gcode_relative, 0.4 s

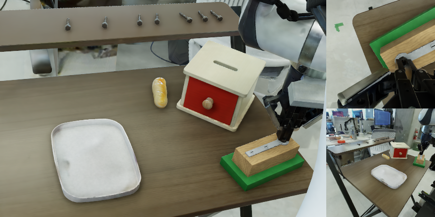R 557 -245 70, -1 0 -100, 13 99 0, 11. Camera -97 213 690, 74 -22 -63, -17 -98 15

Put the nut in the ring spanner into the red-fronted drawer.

G91 G1 X6.4 Y3.6 Z36.8 A-0.4 B-3.8 C-2.0 S0.0
